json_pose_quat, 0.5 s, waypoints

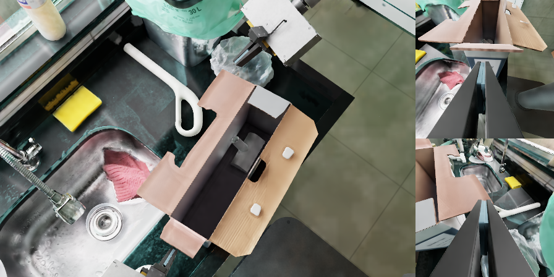R 579 -283 226, 24 78 -58, 96 -29 1, 0. L 424 115 212, 19 -80 -57, -97 -23 -1, 0. Camera 357 86 940, 21 -25 -94, -76 -65 0
{"right": {"position": [0.579, -0.283, 0.226], "rotation": [0.271, -0.711, -0.532, -0.372], "gripper": 0.000}, "left": {"position": [0.424, 0.115, 0.212], "rotation": [0.285, 0.693, -0.553, 0.363], "gripper": 0.000}}

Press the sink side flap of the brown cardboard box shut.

{"right": {"position": [0.597, -0.285, 0.205], "rotation": [0.266, -0.719, -0.521, -0.376]}, "left": {"position": [0.425, 0.093, 0.220], "rotation": [0.286, 0.695, -0.550, 0.364]}}
